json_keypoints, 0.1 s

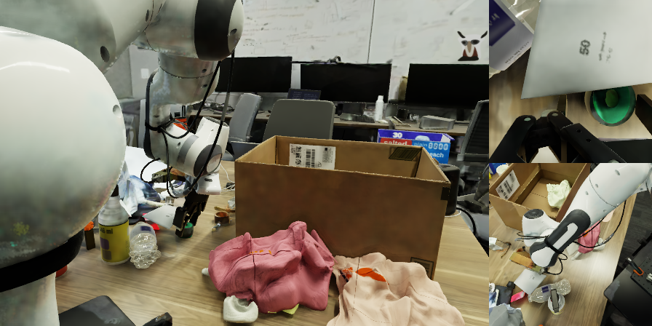R 500 482 28, -13 30 -95, 92 39 0, 71. Camera 8 -257 469, 68 68 -27, 71 -71 0
{"arm": {"points": [515.5, 446.2, 141.3, 458.0, 464.1, 28.0, 541.6, 499.6, 27.6]}}

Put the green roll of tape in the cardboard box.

{"arm": {"points": [521.6, 454.5, 134.7, 471.8, 473.0, 20.4, 542.1, 503.4, 20.4]}}
